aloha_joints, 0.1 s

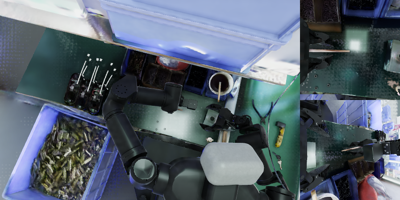R joints -5 -28 31 -122 15 44 63, 339 -2 95, 9 70 -71, 99 -14 0, 92. L joints 102 136 71 -113 44 62 -19, 354 168 15, 1 -9 -100, -100 -5 -1, 30. Camera 77 228 1367, 21 5 -98, 27 -96 0
[1.785, 2.373, 1.240, -1.965, 0.771, 1.077, -0.335, 0.32, -0.087, -0.486, 0.540, -2.135, 0.265, 0.773, 1.101, 1.00]

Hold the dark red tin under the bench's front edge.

[1.695, 2.216, 1.225, -2.119, 0.764, 1.057, -0.395, 0.46, -0.087, -0.486, 0.540, -2.135, 0.265, 0.773, 1.101, 1.00]
